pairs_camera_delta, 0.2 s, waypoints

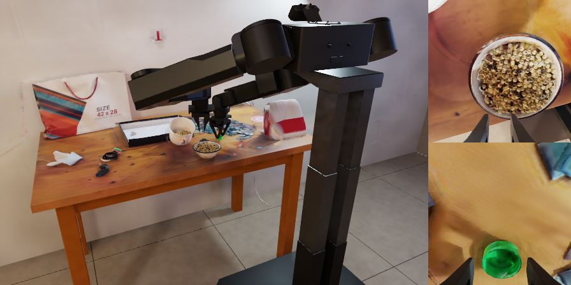R 27 -37 1528, -2 91 41, 55 -33 77, 41. L -50 -58 1320, 0 89 46, 100 -4 8, 16. Camera 598, 0 -92 -40

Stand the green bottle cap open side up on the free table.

R: position x=+0 y=-13 z=-7 rotation rx=-0.2 ry=-0.3 rz=+0.2 grip=+2 | L: position x=+0 y=+0 z=+0 rotation rx=+0.1 ry=+0.1 rz=+0.1 grip=+1
